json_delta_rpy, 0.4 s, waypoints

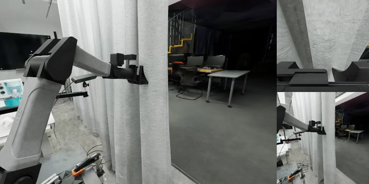R 578 209 272, 99 -2 -15, -2 -100 1, 63. Camera 102 -332 408, 61 75 -26, 77 -64 -3

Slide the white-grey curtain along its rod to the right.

{"arm": {"position": {"x": 0.1, "y": -0.1, "z": -9.9}, "rotation": {"roll": -0.5, "pitch": 1.7, "yaw": 1.1}, "grip": 0.76}}
